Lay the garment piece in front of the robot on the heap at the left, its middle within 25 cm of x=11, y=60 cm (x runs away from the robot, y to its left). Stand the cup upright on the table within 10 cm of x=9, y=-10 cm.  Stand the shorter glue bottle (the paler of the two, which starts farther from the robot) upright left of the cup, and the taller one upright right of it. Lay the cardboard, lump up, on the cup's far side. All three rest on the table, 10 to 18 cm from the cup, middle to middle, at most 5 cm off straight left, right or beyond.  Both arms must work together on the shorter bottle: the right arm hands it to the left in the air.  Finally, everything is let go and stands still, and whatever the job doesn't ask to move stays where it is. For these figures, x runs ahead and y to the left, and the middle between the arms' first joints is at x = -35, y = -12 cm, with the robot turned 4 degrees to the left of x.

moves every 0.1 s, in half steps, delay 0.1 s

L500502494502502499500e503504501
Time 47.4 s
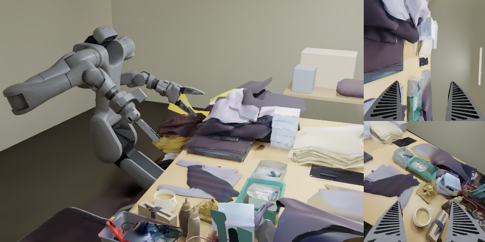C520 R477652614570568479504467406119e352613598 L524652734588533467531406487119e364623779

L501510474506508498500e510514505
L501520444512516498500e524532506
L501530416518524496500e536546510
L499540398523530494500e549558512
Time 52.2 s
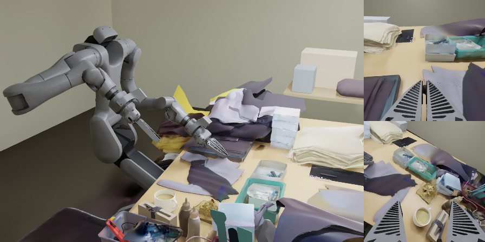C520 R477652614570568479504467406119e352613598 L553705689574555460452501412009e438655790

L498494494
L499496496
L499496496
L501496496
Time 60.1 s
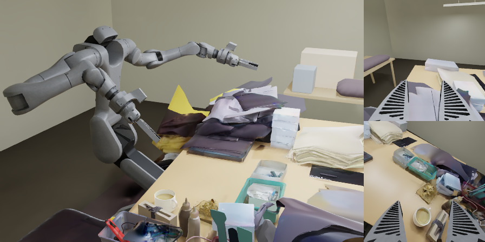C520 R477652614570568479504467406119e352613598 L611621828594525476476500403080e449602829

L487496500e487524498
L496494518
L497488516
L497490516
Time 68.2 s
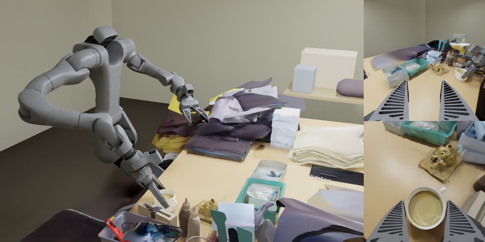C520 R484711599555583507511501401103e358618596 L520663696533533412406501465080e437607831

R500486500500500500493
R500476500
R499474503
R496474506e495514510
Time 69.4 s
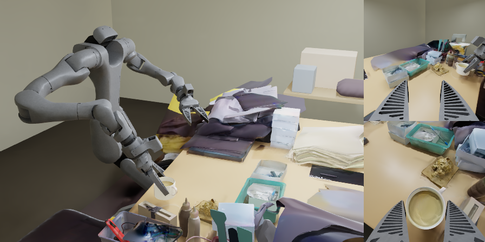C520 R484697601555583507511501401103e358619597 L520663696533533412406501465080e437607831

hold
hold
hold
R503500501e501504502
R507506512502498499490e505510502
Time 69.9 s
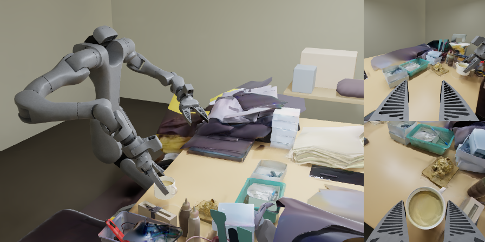C520 R484698601555583507511501401103e358620598 L520663696533533412406501465080e437607831

R516510526503494497490e510518505
R526512537505490496490e517528506
R537510550507486495490e528536507
R547508559506482494490e538540505
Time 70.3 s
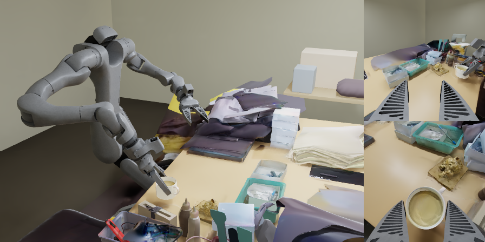C520 R486701608555583513516504401102e361624598 L520663696533533412406501465080e437607831

R553508570508478493490e545542507
R558504583508476493490e555544505
R565496589506474494490e565542504
R565492598504470492490e573538503
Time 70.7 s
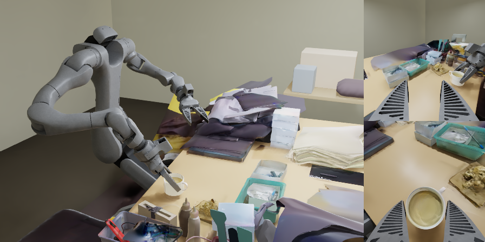C520 R494706626553581527533510406102e369632600 L520663696533533412406501465080e437607831

R565486598503466490490e577532502
R560484600502464493490e582526502
R556478596497464492490e587520500
R549476588495464493490e587512498
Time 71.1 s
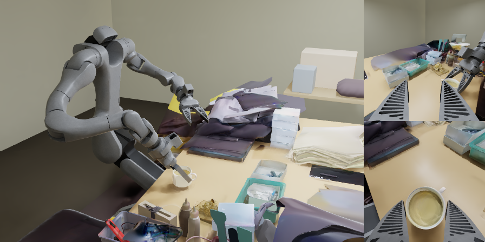C520 R504707650545579542558510419102e386638601 L520663696533533412406501465080e437607831

R539478577494466494490e582504498
R534480564492468495490e578498497
R526482552490470495490e571492497
R521484539489474498490e563490496
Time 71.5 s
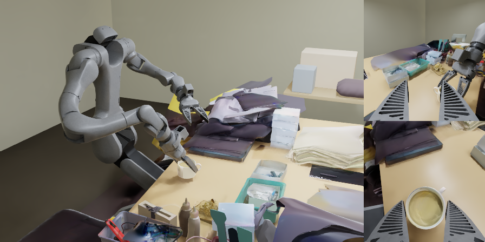C520 R507706664536580547574506433102e398639600 L520663696533533412406501465080e437607831

R516488526490480497490e552488496
R514488516492486496490e537490497
R510492509495490498490e523494498
R506494504e513498500
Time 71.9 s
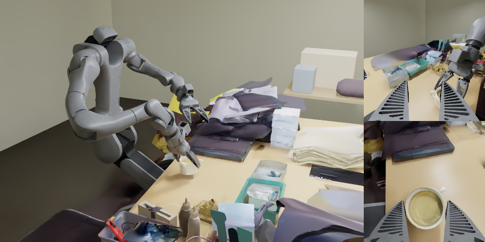C520 R509704670531583547583501444102e407638600 L520663696533533412406501465080e437607831

hold
hold
hold
hold
hold
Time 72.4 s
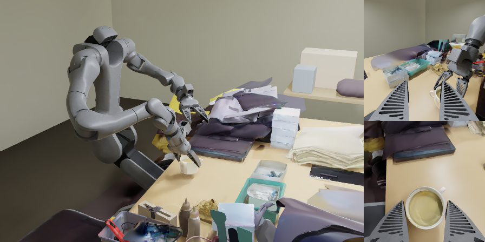C520 R509704670531583547583501444102e408637600 L520663696533533412406501465080e437607831

hold
R501512502
R501524502
R499528503
R498526501
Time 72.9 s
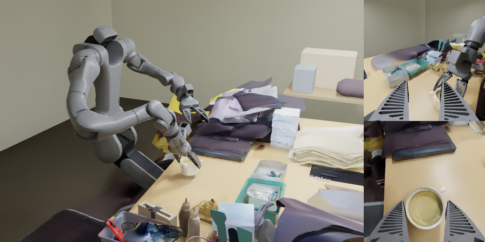C520 R509707670530583547583501445102e407638600 L520663696533533412406501465080e437607831

R498524501
R500516500500502500518
R498506501500502500518
R498502501500500500513
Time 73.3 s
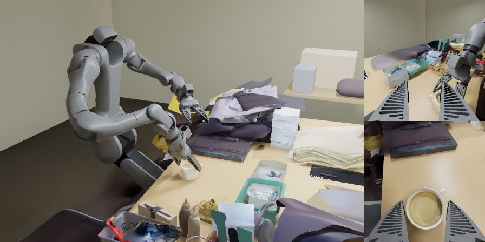C520 R509710670531583547583501444117e407639601 L520663696533533412406501465080e437607831

hold
hold
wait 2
R496490495
R494480489
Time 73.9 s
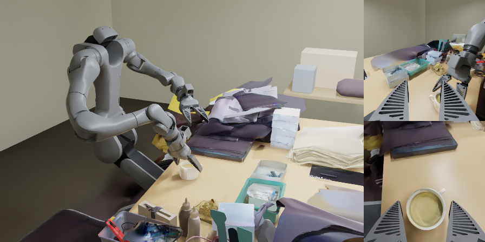C520 R509710670531583547583500444118e406639601 L520663696533533412406501465080e437607831

R491474488
R489476487
R489474487
R489474487
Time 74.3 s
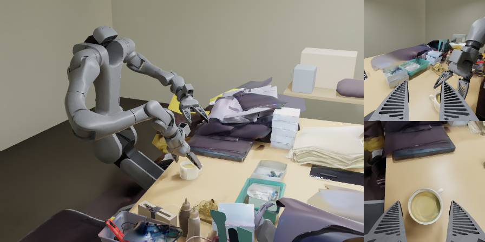C520 R508705668531583547583500444118e406637599 L520663696533533412406501465080e437607831

R489474487
R491480488
R495492493
R497498497
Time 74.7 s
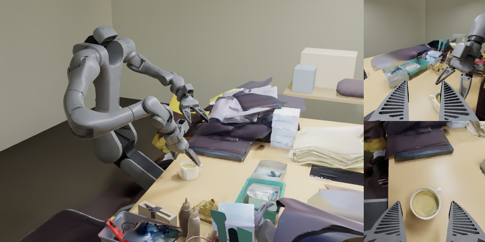C520 R507701666531583547583500444118e405635597 L520663696533533412406501465080e437607831

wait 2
R503496501e503502501
R517492506502506495500e501508508
R542484515506510487500e497518516
R553480523509514484500e494528525
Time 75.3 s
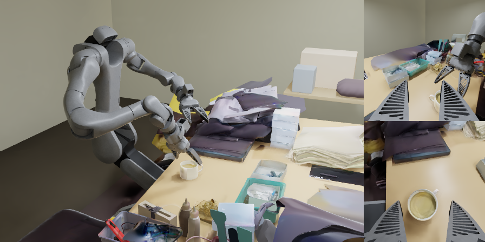C520 R511699666536581546581497441118e405637599 L520663696533533412406501465080e437607831

R566472525512520481500e493536534
R575466519514528480500e489542540
R579464507515532477500e486544548
R578462486515538477500e477546553
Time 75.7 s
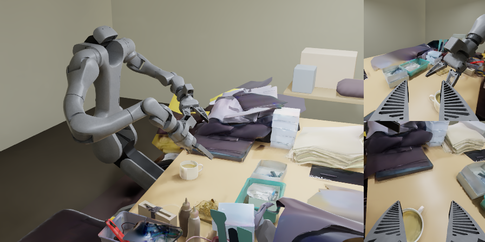C520 R528691667557570543567490426118e402643606 L520663696533533412406501465080e437607831

R571464466518544481500e471548560
R560468442519550482500e466546565
R543482414518556485500e461544568
R522498390516560490500e458540571
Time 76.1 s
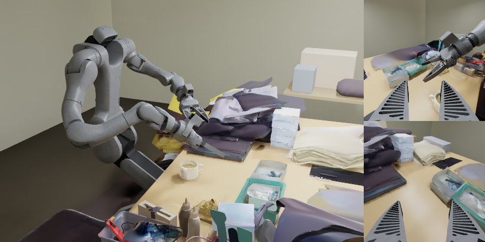C520 R541683654577558528540491409118e398651615 L520663696533533412406501465080e437607831

R498516371516562496500e456534571
R473530361515560501500e454528568
R448546357512560504500e454522566
R427558363509558507500e452516562
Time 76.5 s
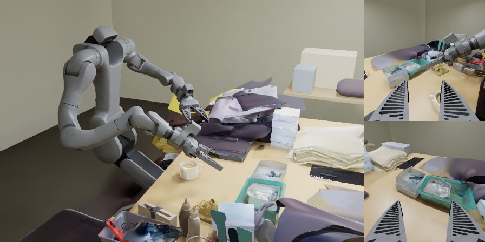C520 R539686620584554491490499400118e388657629 L520663696533533412406501465080e437607831

R412562377508552510500e455512557
R407560391508546510500e460508549
R413554414506538511500e466504542
R430542442503528509500e475502530
